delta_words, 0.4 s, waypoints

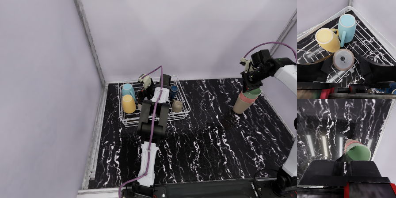R 537 642 601, 3 89 46, 99 -10 13, 5. L -32 721 620, -72 49 50, 54 -6 84, 87. Camera 836, 0 77 64, 100 0 0

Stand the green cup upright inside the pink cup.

R right 1 down 5 away 3 tipleft 1 close 5 L left 2 down 16 near 2 tipnear 2 cw 1 tipright 1
